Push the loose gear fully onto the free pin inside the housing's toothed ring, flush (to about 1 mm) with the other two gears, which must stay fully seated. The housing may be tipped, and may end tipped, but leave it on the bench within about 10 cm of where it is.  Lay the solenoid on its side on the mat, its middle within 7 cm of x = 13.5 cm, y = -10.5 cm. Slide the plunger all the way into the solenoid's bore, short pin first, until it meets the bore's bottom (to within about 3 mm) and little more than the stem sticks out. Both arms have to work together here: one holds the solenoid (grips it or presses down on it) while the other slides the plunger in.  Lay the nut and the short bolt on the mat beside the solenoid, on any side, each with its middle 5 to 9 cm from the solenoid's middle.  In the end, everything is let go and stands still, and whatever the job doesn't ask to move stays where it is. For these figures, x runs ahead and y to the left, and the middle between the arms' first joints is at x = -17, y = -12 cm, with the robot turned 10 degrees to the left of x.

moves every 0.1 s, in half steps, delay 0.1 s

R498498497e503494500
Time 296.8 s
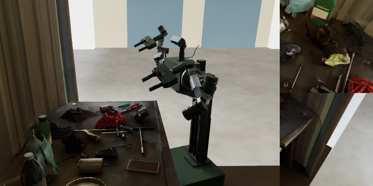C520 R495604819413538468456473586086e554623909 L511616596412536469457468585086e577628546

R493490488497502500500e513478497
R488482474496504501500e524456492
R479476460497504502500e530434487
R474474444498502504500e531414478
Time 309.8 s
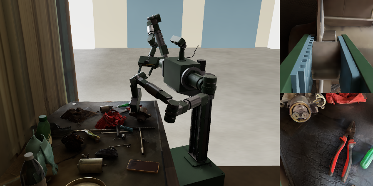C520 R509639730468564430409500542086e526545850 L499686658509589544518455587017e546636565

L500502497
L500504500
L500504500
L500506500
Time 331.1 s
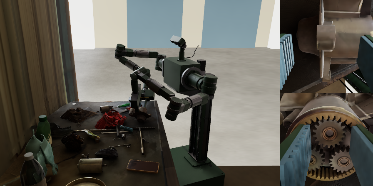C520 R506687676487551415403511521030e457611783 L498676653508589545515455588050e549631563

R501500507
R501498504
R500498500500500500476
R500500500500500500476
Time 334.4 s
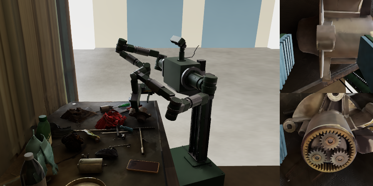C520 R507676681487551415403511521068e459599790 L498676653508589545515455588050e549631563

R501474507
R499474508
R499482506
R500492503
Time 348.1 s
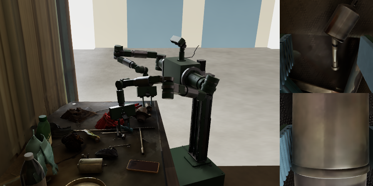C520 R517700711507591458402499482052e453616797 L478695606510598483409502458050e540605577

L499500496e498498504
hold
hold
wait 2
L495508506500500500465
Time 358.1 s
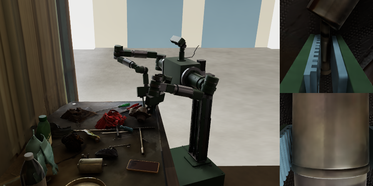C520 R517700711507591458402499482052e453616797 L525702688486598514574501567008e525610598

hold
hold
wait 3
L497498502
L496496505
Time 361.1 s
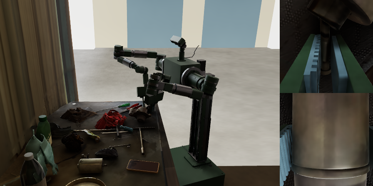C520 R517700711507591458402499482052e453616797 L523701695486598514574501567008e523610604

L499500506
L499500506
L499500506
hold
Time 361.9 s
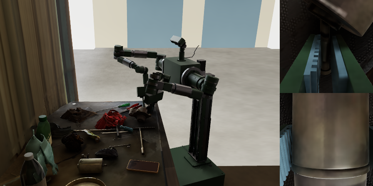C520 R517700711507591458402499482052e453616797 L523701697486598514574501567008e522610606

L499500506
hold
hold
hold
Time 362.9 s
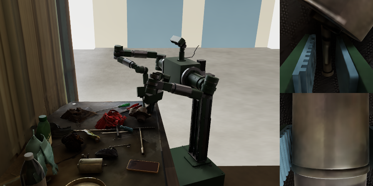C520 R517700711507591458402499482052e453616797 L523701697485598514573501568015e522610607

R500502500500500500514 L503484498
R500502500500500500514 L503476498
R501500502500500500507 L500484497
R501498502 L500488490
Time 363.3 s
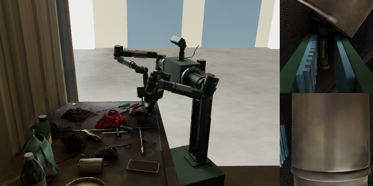C520 R517700711507591458402499482066e453616797 L523698697485598515574500568013e523608606

R500496500 L502484486
R500494500 L502484486
L501490492
R498488501 L499490496500500500531
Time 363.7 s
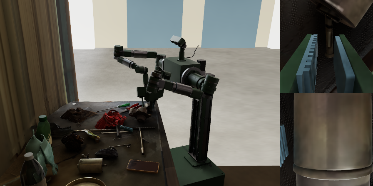C520 R518700711507591459402500482066e453615797 L524695695485598515574500568013e524606603

R498476501 L500488497500500500531
R500472500 L499486498500498500514
R500472500 L499484498
R498472501 L500484497
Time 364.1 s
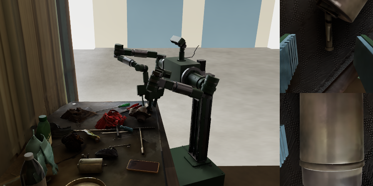C520 R518695711508591459401500483066e453613798 L525693694486598515574501567044e525604603

R498472501 L500486497
R500480500 L499490498
R500492500 L497496500
hold
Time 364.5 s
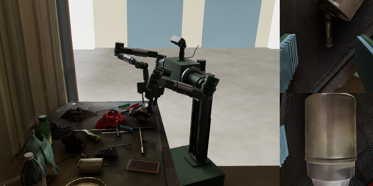C520 R518691711508591459401500483066e454609799 L525690694486598515574501567044e526603603

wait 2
R495496506e498498514
R486486521498498497500e497490548
R476470541494498495500e498480592
R469454557489500493500e506472629
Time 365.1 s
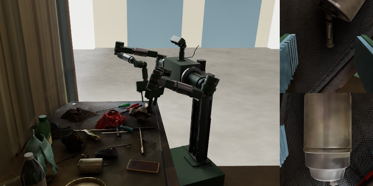C520 R516688714509590457402501481066e454608807 L524690694486598515574501568044e526603602

R470440566484500492500e521470658
R475428570478502492500e538474676
R481418568473504491500e557484684
R489412561467504493500e574496680
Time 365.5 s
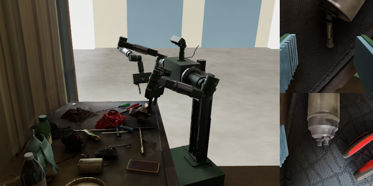C520 R511674728515582445402504480066e460603839 L524690694486598515574501568044e526603602

R498412552466504496500e585508665
R502418544466506499500e588518639
R501428534469506499500e582524616
R501444524477506500500e565524581
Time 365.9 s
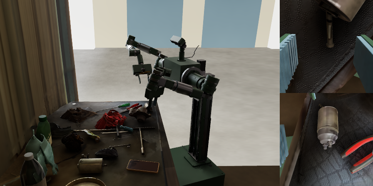C520 R512656739516566426402502480066e476604872 L524690694486598515574501568044e526603602

R501466514486504501500e540516545
R502488506493502501500e516506518
hold
hold
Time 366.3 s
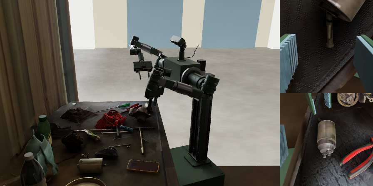C520 R512650742514559420402500482066e484607882 L524690694486598515574501568044e526602601

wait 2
L493482475498500501500e513492475
L482446418495498504500e545476424
L481420383492494503500e574468392
L491434406497494502500e563474415
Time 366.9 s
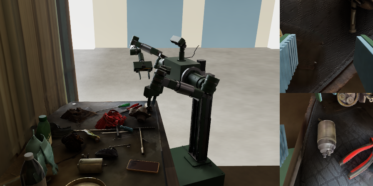C520 R512650742514558420402500483066e485607882 L521682683484598512573503569044e531600593

L497472460e531490461
L498494491
hold
hold
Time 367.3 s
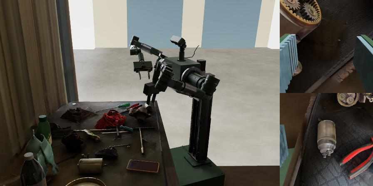C520 R512650742514558420402500483066e485607882 L520676674483598511571504570044e539598583

hold
L494500492e502502496
L477502470497500500500e511510479
L457504437e524522456
L442508406497496500500e541536433
L437516377495494496500e554544423
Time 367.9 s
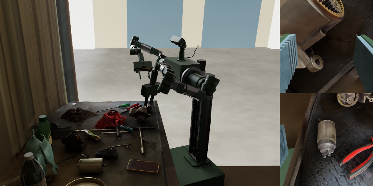C520 R512650742514558420402500483066e485607882 L515677664483598509572506569044e543600576

L446528352494494495500e566550419
L461538333494492492500e578556417
L480548323494492489500e584556422
L500554328495494486500e584554432
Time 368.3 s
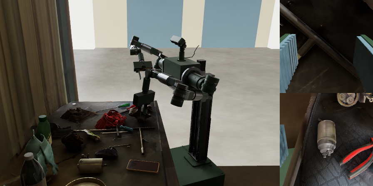C520 R512650742514558420402500483066e485607882 L504683632487599504570506571044e557611560

L520554340495494484500e581548445
L530550366496494485500e571540458
L530540398499496488500e558530470
L520524441499498493500e535518483
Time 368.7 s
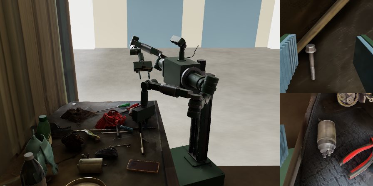C520 R512650742514558420402500483066e485607882 L508694600498600500569501573044e573620549

L508508481e514506495
L503502498
hold
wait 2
L504510495500498500470
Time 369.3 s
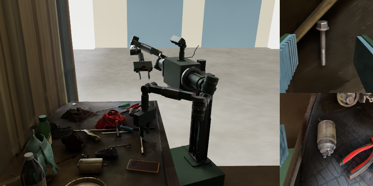C520 R512650742514558420402500483066e485607882 L509696595500600500568500573044e577622547

L507520489500496500470
L505516491500498500486
L505516494
L505520494501498502500
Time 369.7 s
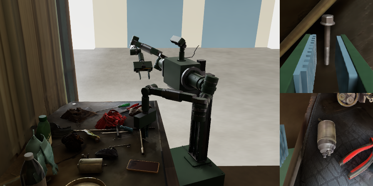C520 R512650742514558420402500483066e485607882 L510699593500600499567500575014e578624546

L505518494
L503518498
L502518499
L502516499
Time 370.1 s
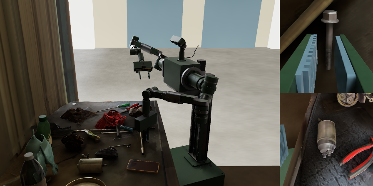C520 R512650742514558420402500483066e485607882 L511703592499600500566500575014e579626545

L500512500
L500510500
L500506500500500500486
L501502502500500500486
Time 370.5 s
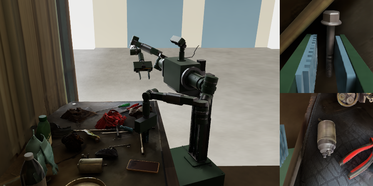C520 R512650742514558420402500483066e485607882 L511705592499600500566500575009e580627545

hold
hold
hold
L503488498
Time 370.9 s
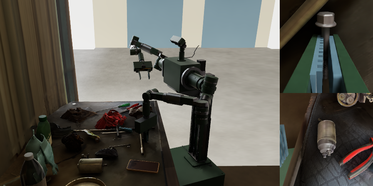C520 R512650742514558420402500483066e485607882 L511705592499600500566500575004e580627545

L504476495
L504474495
L505474496
L505480496
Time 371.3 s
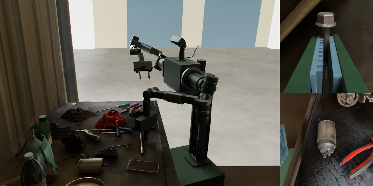C520 R512650742514558420402500483066e485607882 L512702591500600500566500575004e581626545

L502490499
hold
hold
hold
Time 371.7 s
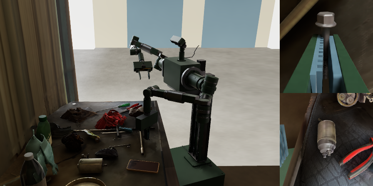C520 R512650742514558420402500483066e485607882 L512700591500600500566500575004e580624545

L495494509e490496503
L477478538500506503496e463486514
L454460578501512504496e430472531
L444446614501516504496e402460550
L446436646499520506496e386450568
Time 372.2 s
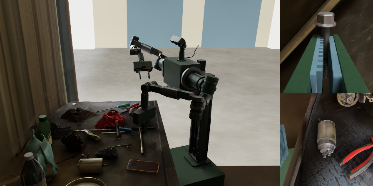C520 R512650742514558420402500483066e485607882 L507694603498600500570501571004e571620550

L457430670500522503496e381444587
L475432686500526503496e381440607
L496440690498526501496e392442619
L517450682499524498496e406446624
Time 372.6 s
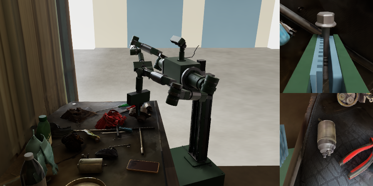C520 R512650742514558420402500483066e485607882 L499679640495600501581503559004e547609569

L533462664498524497496e425454619
L540474633496520498496e444464607
L538484597496514498496e461474583
L524492557498508497496e479486552
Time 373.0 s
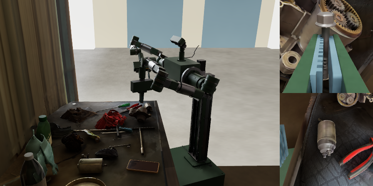C520 R512650742514558420402500483066e485607882 L506672672497600500589503545004e532600591

L509498521e492494519
hold
hold
hold
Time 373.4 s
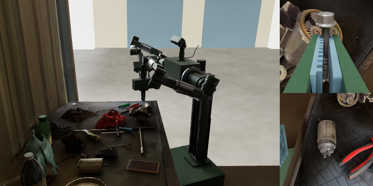C520 R512650742514558420402500483066e485607882 L508671677498600499590502543004e528600599

hold
L492538526500504500496e482520522
L484622583500510497496e443568577
L494680626499516496496e427604618
L512648607500516497496e449588600
L512564549502510499496e480540543
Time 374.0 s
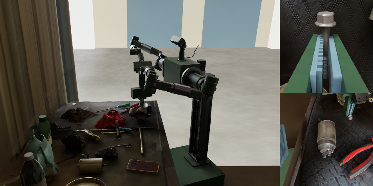C520 R512650742514558420402500483066e485607882 L506696695500600499593501536004e520611612

L505510509
hold
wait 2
L500512500
L500522500
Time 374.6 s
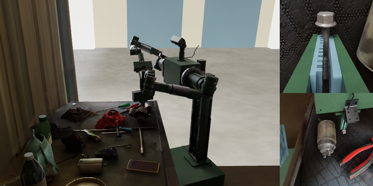C520 R512650742514558420402500483066e485607882 L507702699500600500594500533004e518616618

L500514500
L500512500
L500514500
L500508500500498500514
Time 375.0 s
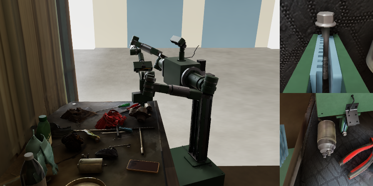C520 R512650742514558420402500483066e485607882 L506704698500600500594500533004e517618618

L500502500500498500511
hold
hold
hold
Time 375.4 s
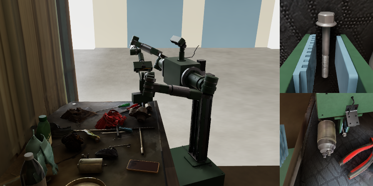C520 R512650742514558420402500483066e485607882 L506705698500600500594500534015e517618618

hold
L500488500
L500476500
L500482500
L494482499500500500528
L490476497500502500528
L489474496500500500512
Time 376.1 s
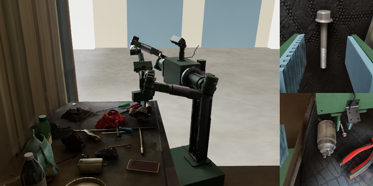C520 R512650742514558420402500483066e485607882 L506701698500600500594500533037e518616617

L488474494
L492482496
L497492500
hold
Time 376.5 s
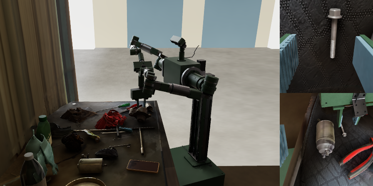C520 R512650742514558420402500483066e485607882 L504697698500600500594500534043e518614616

hold
hold
L491472469500504500500e511486471
L477412402500512503500e537456411
L478368358501514504500e562438371
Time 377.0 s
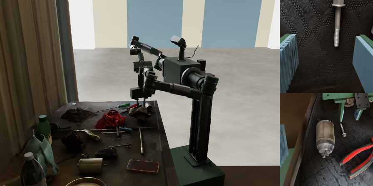C520 R512650742514558420402500483066e485607882 L503691692500600500595500531043e520611612

L489390385502510503500e558452395
L496452450e528480455
L500492490
hold
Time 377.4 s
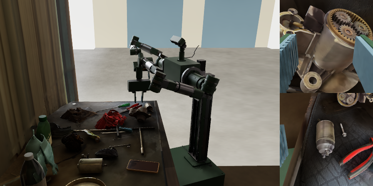C520 R512650742514558420402500483066e485607882 L500673673497600501597502525043e529603594

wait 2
L496500495e502502496
L487500483501504502500e505506486
L473502465501506502500e512510473
L463504445501506502500e516514462
L455508429504510502500e522520450
